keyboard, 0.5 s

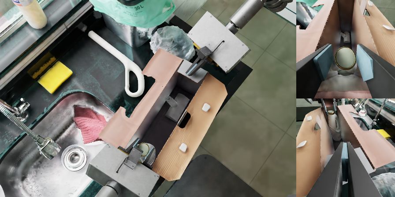R 124 712 331, -62 57 -53, -66 -1 75, 0. L -15 740 113, 41 62 67, 85 0 -53, 40. Camera 940, 0 94 33, 100 0 0

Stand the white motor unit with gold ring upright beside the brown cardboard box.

L> a1 r1 z15
